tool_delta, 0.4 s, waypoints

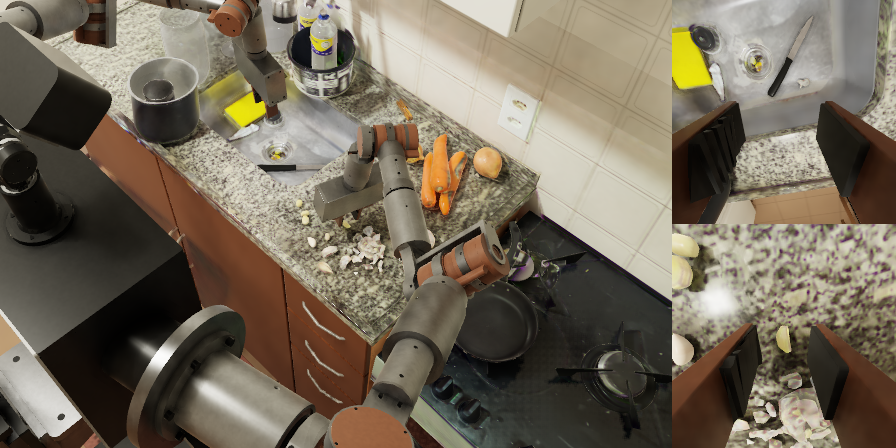R 27 1125 861, -9 98 19, 90 0 44, 30. L -150 1049 1112, 5 100 3, 53 0 -84, 46. Camera 1285, 0 80 60, 100 0 0

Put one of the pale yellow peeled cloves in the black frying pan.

R497500522500500500499 L500500500500500500501
